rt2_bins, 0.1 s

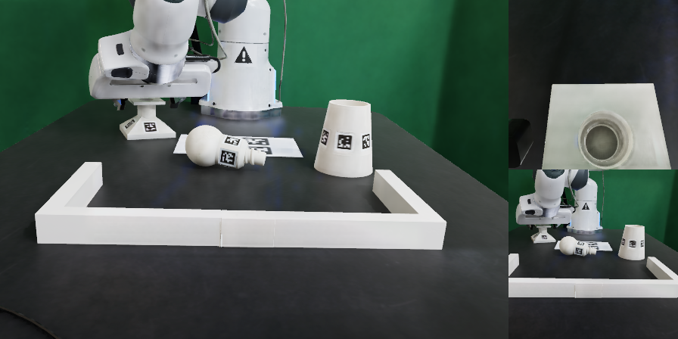R 205 -181 58, -67 -21 -71, -31 95 1, 79. Camera 1092 -71 212, -95 9 -30, 8 100 5

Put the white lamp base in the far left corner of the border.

0 128 128 127 128 128 128 13
